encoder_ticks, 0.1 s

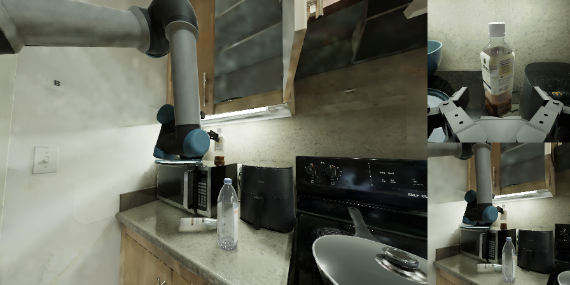R joints -196 -30 113 -248 -82 -2, 697 -23 420, 96 -13 -26, -13 -99 0, 84. Camera 72 -346 370, 90 44 6, 44 -90 1
-181,1708,3336,-774,1114,2025,84

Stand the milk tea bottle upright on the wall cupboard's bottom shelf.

-157,1713,3318,-762,1061,2039,84
